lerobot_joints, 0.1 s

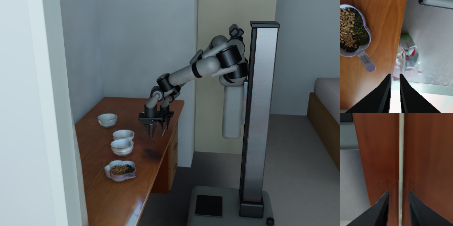R joints -45 55 -74 -111 -8 47 -50, 362 -197 23, -1 0 -100, 100 -3 -1, 24. L joints -81 82 -88 -111 8 25 -61, 344 346 209, 0 0 -100, -99 -14 0, 10. Camera 70 1790 845, 12 -93 -34, -99 -13 0
{"right_j1.pos": -44.7, "right_j2.pos": 54.8, "right_j3.pos": -73.8, "right_j4.pos": -110.7, "right_j5.pos": -8.1, "right_j6.pos": 47.0, "right_j7.pos": -50.4, "right_grip.pos": 27, "left_j1.pos": -81.4, "left_j2.pos": 82.0, "left_j3.pos": -88.3, "left_j4.pos": -111.3, "left_j5.pos": 8.5, "left_j6.pos": 25.5, "left_j7.pos": -61.0, "left_grip.pos": 11}

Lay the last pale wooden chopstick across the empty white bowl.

{"right_j1.pos": -44.1, "right_j2.pos": 54.2, "right_j3.pos": -73.6, "right_j4.pos": -109.7, "right_j5.pos": -8.5, "right_j6.pos": 46.6, "right_j7.pos": -50.0, "right_grip.pos": 29, "left_j1.pos": -81.4, "left_j2.pos": 82.0, "left_j3.pos": -88.3, "left_j4.pos": -111.3, "left_j5.pos": 8.5, "left_j6.pos": 25.5, "left_j7.pos": -61.0, "left_grip.pos": 13}
